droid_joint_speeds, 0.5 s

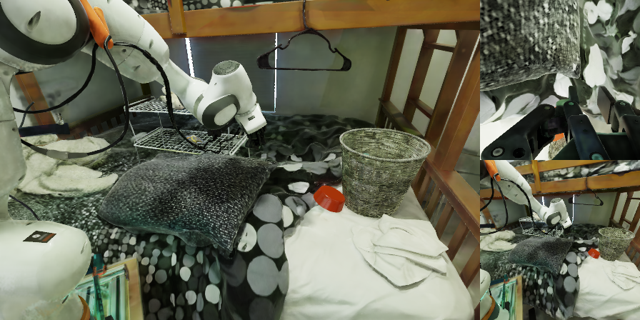R joints 61 14 -32 -120 28 164 60, 614 334 296, 43 29 -85, 68 52 52, 27. Camera 241 -357 669, 33 81 -48, 91 -41 -6

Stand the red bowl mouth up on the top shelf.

[-0.26, 0.27, 0.08, 0.28, 0.38, -0.07, 0.28, 0.84]
